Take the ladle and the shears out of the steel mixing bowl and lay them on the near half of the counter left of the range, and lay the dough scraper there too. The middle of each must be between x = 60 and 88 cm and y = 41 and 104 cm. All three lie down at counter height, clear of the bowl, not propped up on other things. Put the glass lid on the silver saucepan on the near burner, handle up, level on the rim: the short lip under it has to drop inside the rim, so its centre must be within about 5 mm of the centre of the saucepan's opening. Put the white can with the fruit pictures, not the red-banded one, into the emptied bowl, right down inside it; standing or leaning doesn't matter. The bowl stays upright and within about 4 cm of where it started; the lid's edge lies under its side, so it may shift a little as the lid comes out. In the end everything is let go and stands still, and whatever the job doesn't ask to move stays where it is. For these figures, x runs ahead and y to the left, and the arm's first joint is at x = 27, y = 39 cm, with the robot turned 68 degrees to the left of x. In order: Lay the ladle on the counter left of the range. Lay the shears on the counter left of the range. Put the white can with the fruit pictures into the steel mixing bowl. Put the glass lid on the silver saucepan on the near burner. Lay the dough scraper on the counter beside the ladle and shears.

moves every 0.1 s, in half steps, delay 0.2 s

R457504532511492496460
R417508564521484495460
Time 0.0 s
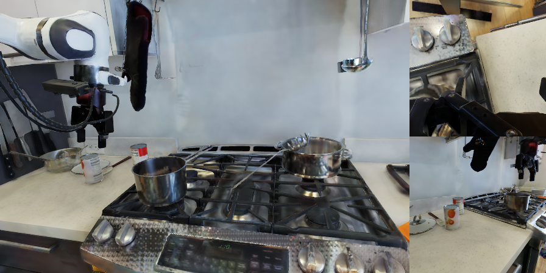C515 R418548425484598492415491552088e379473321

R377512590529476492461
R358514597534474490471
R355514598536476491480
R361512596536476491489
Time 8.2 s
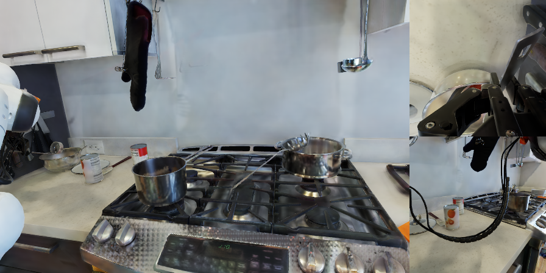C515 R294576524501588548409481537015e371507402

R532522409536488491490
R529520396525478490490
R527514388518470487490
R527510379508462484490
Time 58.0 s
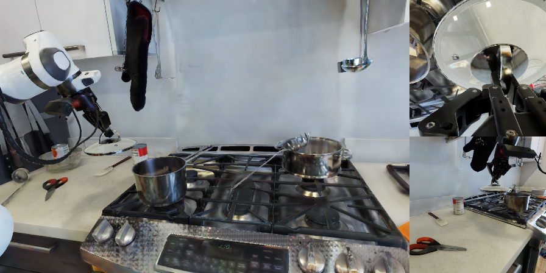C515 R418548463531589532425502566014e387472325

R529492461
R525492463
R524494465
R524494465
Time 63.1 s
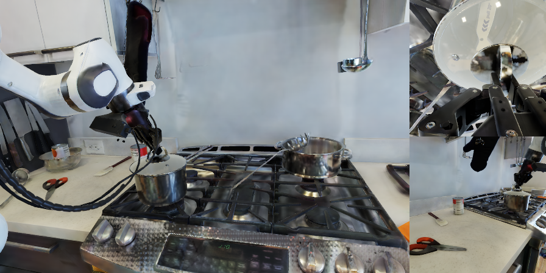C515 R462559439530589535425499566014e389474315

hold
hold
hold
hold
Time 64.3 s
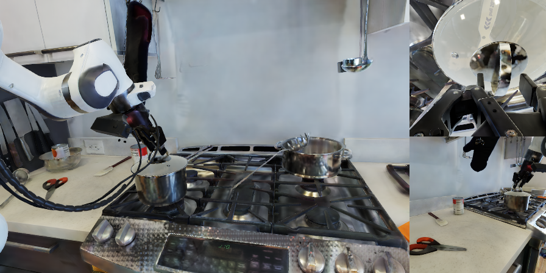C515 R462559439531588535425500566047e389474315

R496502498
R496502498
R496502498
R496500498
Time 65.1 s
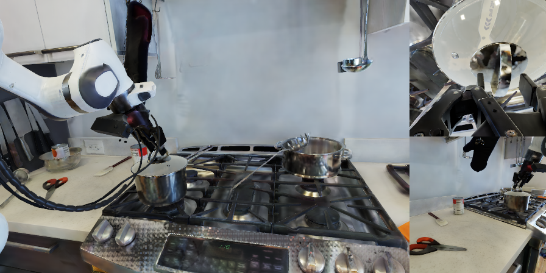C515 R462559439530589535424500566047e389474314

R391452531499492502500
R361476558497490501500
R352498573496490503500
R350510582496492503500
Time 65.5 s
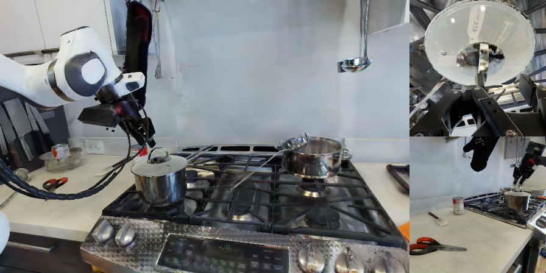C515 R449551441528589536421500561047e388476309

R354514586495492502500
R357516590494492504500
R357518594494492504500
R366522603494494504500
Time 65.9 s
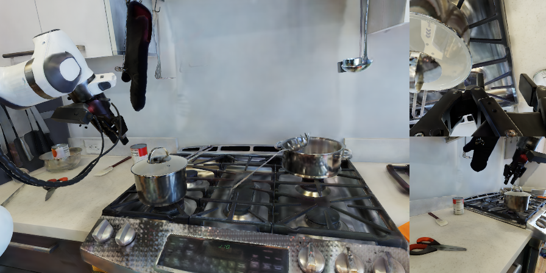C515 R426552451524590537416500554047e387475312

R373528611494494504500
R393542625494494504500
R410552641493494505500
R431568660495494506500
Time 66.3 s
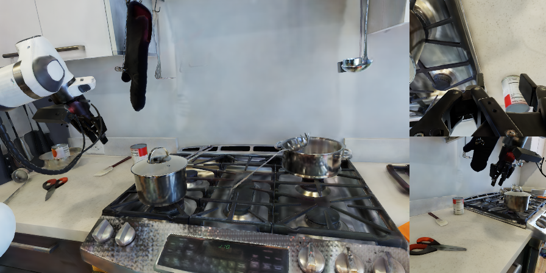C515 R406554463522590537412501548047e388472324

R446578676497494505500
R454586687497494505500
R458590691498494504500
R460590692498494504500
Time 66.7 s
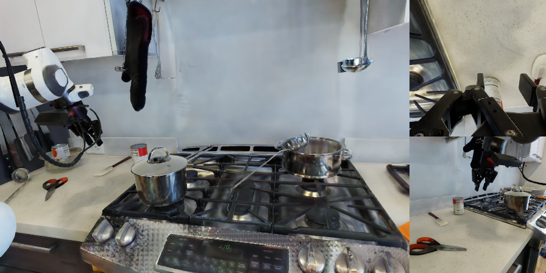C515 R396562482518592535410501543047e389472345

R457588693498494504500
R457586693498494504500
R455586694500494504500
R454586691498492504500
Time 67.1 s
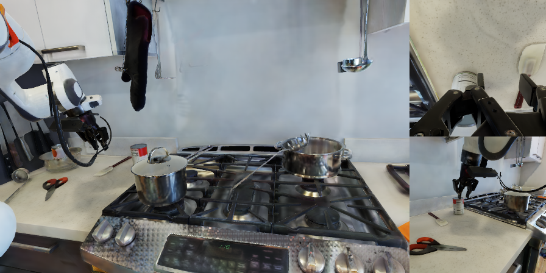C515 R391573505515593534407501538047e392478370

R455588688498492504500
R463576663499494502500
R472564638499494502500
R484542595
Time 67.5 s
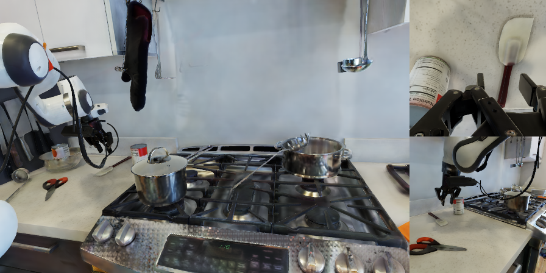C515 R384584528512593534406500533047e393490390

R493524564
R498510539
R499504524
R498506517
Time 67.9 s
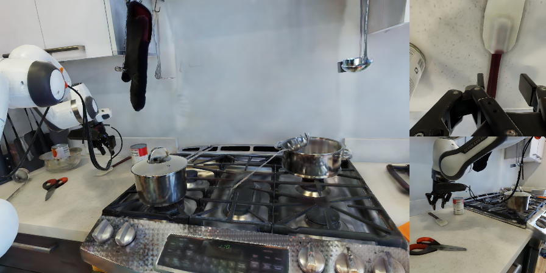C515 R382588538511593534405500532047e392500400

R496508512
R497512510
R500512509
R504508506
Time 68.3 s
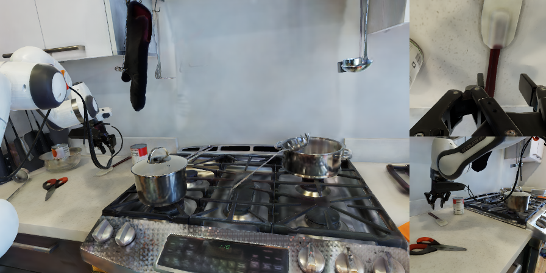C515 R382588539511593534405500531047e392501402

R504502502
R503498499
R501496498
R499496497
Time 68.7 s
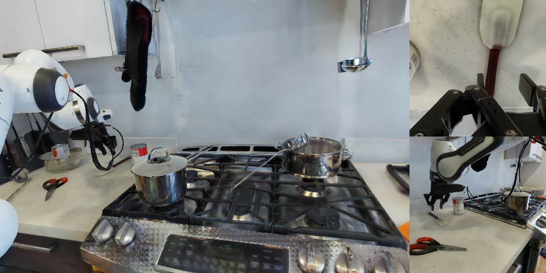C515 R382589540511593534405500531047e392503403

R498498495
R500498496
R500498496
R500498496
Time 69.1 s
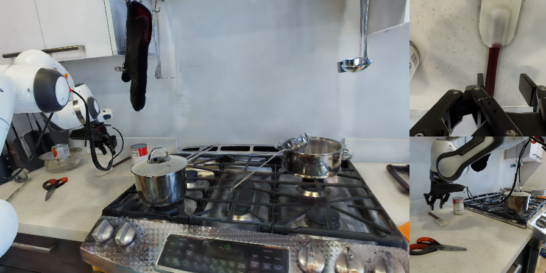C515 R382589540511593534405500532047e393503403

R500498496
R500498496
R500498496
R500498496
R500498496
R500498496
R500498496
R500498496
R500500496
R500502496
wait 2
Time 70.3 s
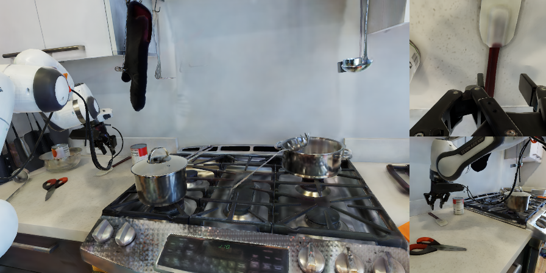C515 R382589540511593534405500532047e393502403

hold
hold
hold
hold
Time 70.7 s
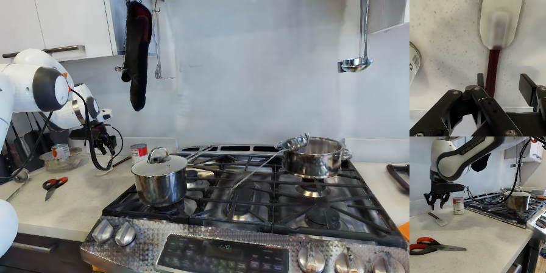C515 R382589539511594534405500532047e393503403

R504524513
R510544521500502500500
R509548522
R509556531
R506554537
R505550543
R502536541
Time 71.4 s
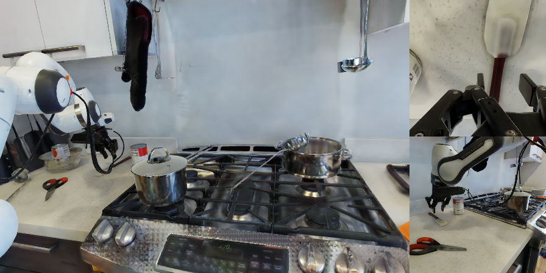C515 R383595539512594532405501533047e393504404

R502532541506502501500
R501526538506502501500
R501526538
R502526537
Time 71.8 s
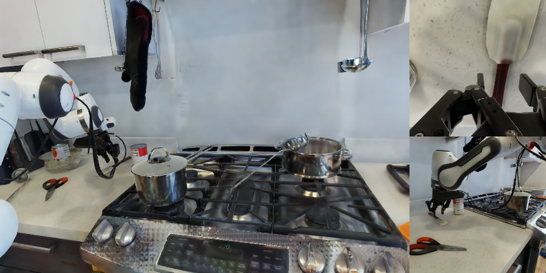C515 R384600540512594532406500533047e393507406

R502528537
R502528537
R500524536
R498518535
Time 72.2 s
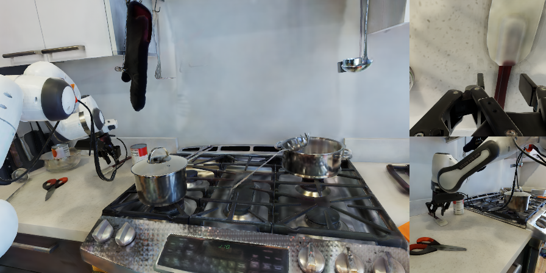C515 R385602541511594532406500534047e393509407

R497514532
R498510530
R499510529
R499510529
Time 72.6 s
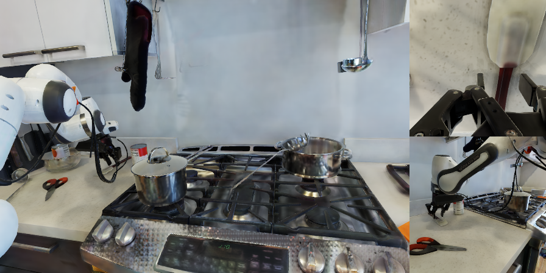C515 R385604542511594532406500534047e393511408

R498508526
R499506520
R500500513
R501496507
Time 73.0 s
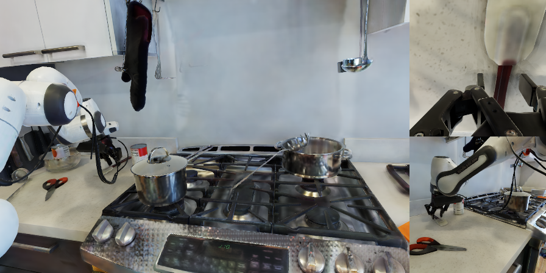C515 R384605545512594533406500534047e393513409

R502494501
R502496496
R501498494
R501500494
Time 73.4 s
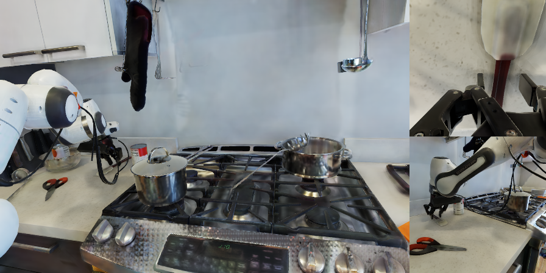C515 R384605546512593534406499534047e392514410

R501500494
R501500494
R501500494
R501500494
R501500494
R501500494
R501500494
R501500494
R501498494
R500498496
R502496496
R502496496
R502496496498500499460
R502496496498500499460
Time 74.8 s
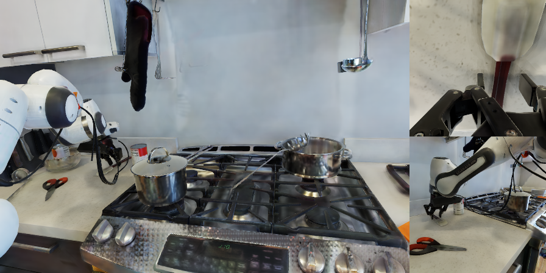C515 R384605546512593534406499534047e392514410

R501498498498500499460
R500500500500500500467
R498502499500500500475
R498502499500500500483
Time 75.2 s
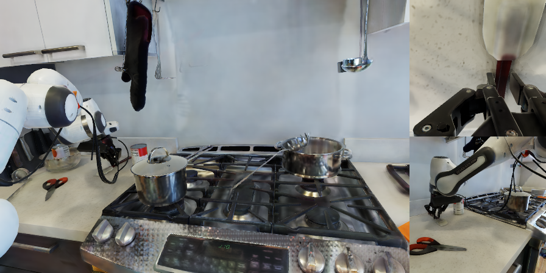C515 R385605546512593534406500534017e392514410

R498502499500500500484
R498502499500500500484
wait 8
R497472483
R495444464
R491436437
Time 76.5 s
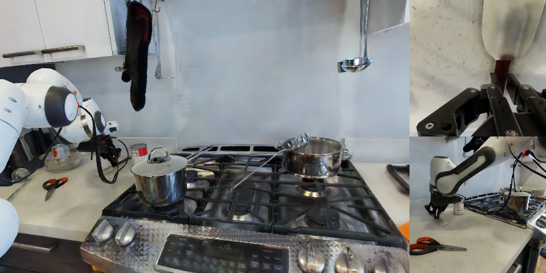C515 R384605545512593533406500534017e392512409

R490436417
R487446400
R493464420
R495474417
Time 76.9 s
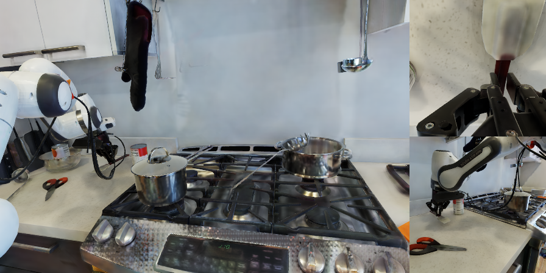C515 R383598537513594533406501533017e392504403

R496478413
R494478405
R495478424
R495478421
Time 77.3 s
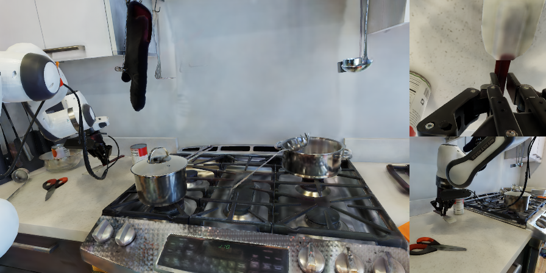C515 R381596525512594532406501533017e392494395

R495482420
R493486411
R495486430
R494488428
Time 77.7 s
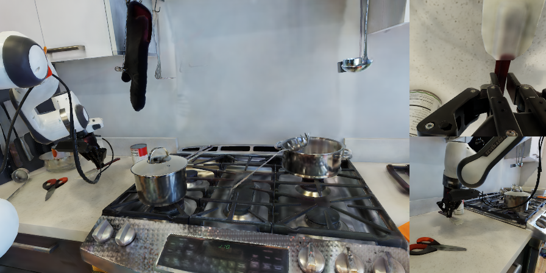C515 R380595512512594532406501533017e391487386

R493492425506500501490
R488496416506500501490
R490494435506500501490
R487496436506502501490
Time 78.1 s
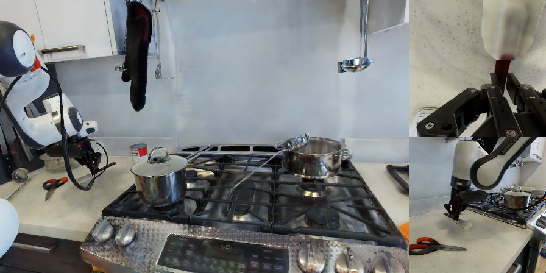C515 R379597500513594531406502533017e391481378

R487498442506502501490
R485502445505500503490
R486502453505500503490
R488494474505500503490
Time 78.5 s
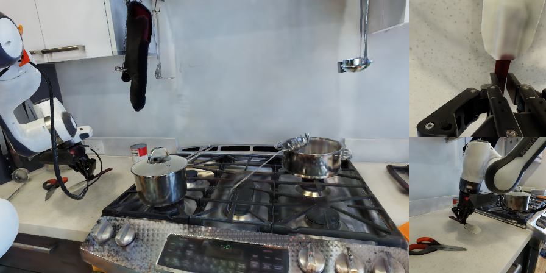C515 R378599489513594531406502533017e390478372

R490498488508502502490
R491500500508502502490
R491506504508500502490
R492506507505500503490
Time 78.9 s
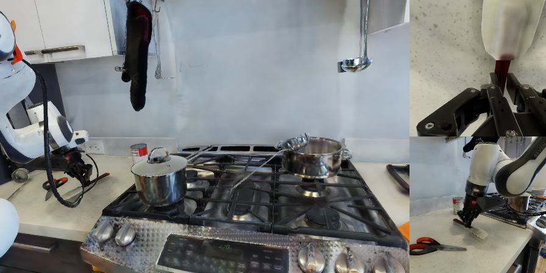C515 R377601483513594532406502533017e390477369

R493506510
R494504513
R493506514506500501490
R492506516506500501490
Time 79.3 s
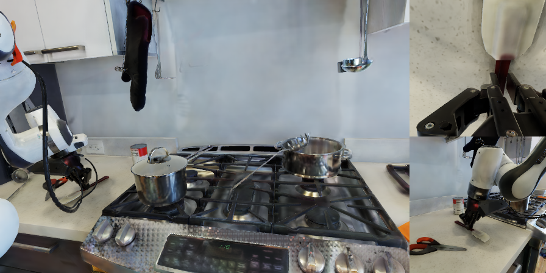C515 R378604481513594531406502533017e390477369

R490504520505500503490
R490502520
R489500521
R489500521
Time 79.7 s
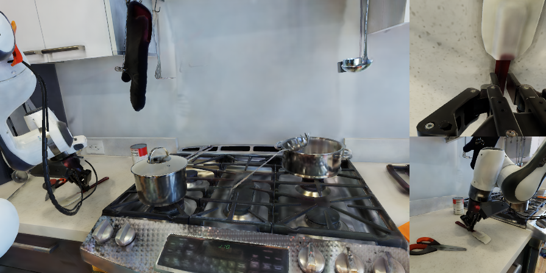C515 R378604480513594532406502533017e390477369

R489500521
R489500521
R490500520
R493500519
R496500516
R497500514
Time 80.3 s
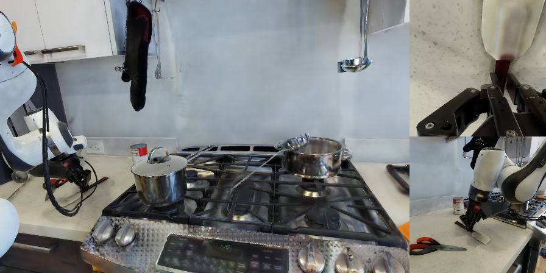C515 R377605481512593533406500533017e390477369

R498500508
R500500504
hold
hold
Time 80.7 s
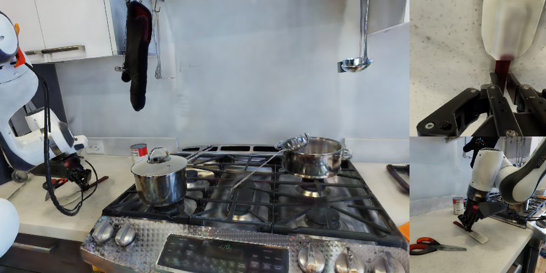C515 R376605483512593534406500533017e390477370

hold
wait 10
R502500496500502500540
R502500496500502500540
R502500496500502500540
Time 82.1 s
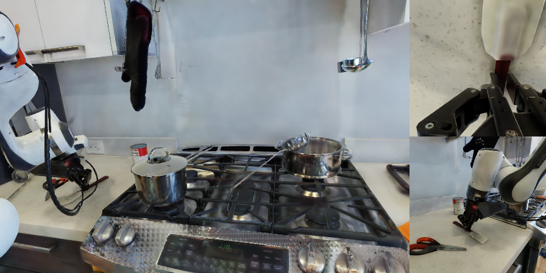C515 R376605483512593534406500533017e390477371

R501498498500500500534
R501498498500500500525
R501498498500500500516
R501498498500500500507
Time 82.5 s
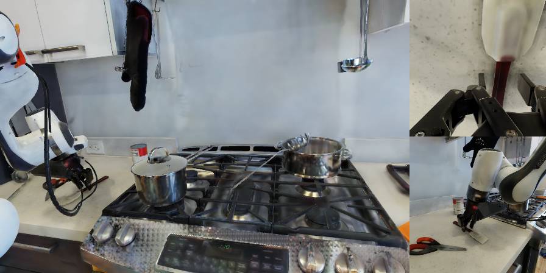C515 R376605483512593534406500534053e390477371

hold
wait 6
R496458487
R490420475497500501500
R484382470492498503500
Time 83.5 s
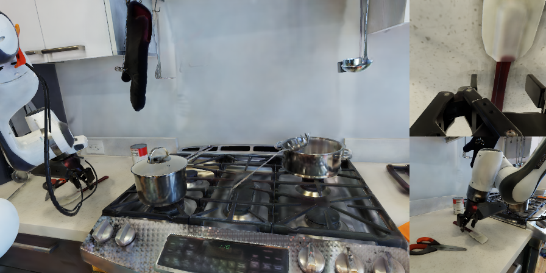C515 R376604483512593534406500534061e390477368

R478360467487496503500
R476352468485494504500
R475352474484494505500
R479398485488494505500
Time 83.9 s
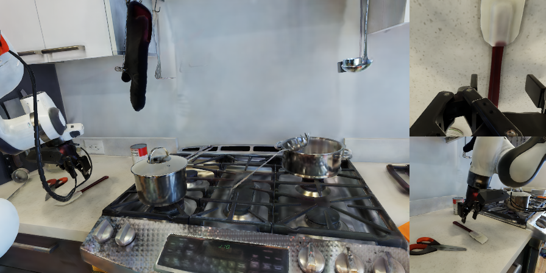C515 R375587479512595529406501535061e389473358

R482444496493494505500
R486486502496496504500
R486506506496496504500
R485508508496496504500
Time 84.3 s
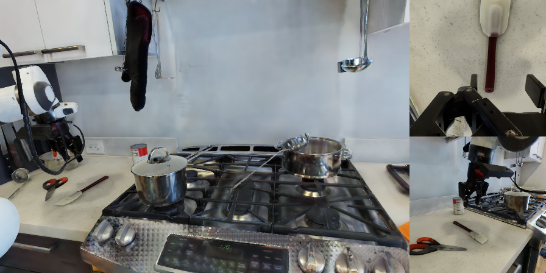C515 R375573476511596526406501535061e388472349

R484508510496496504500
R486506511
R490502511
R495500511
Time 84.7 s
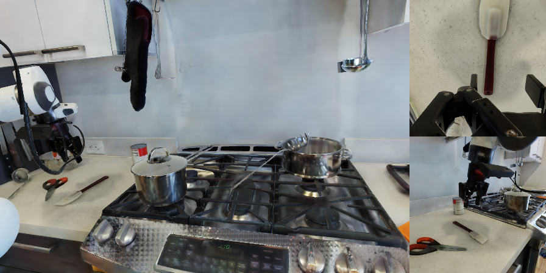C515 R373574476509597524406500534061e388472350

R499498506
hold
hold
hold
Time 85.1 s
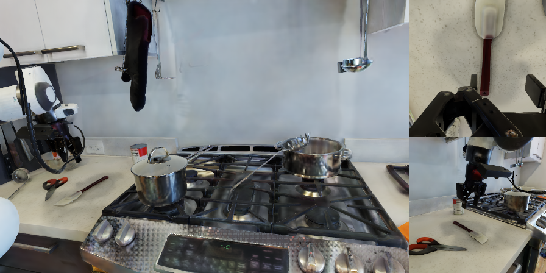C515 R372575478508597524406500533061e388472351

hold
hold
hold
hold
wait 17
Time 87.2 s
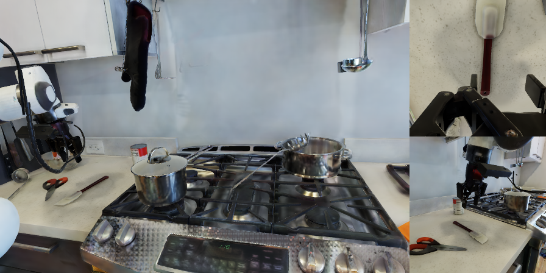C515 R373574477508597524406500533061e388472351

hold
hold
hold
hold
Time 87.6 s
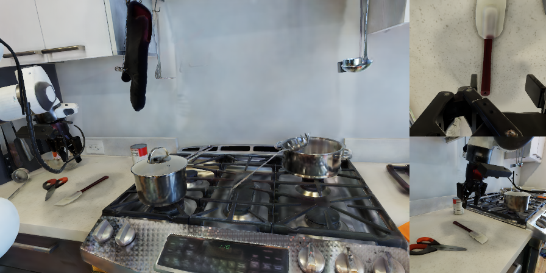C515 R373574477508597524406500533061e388472351

done
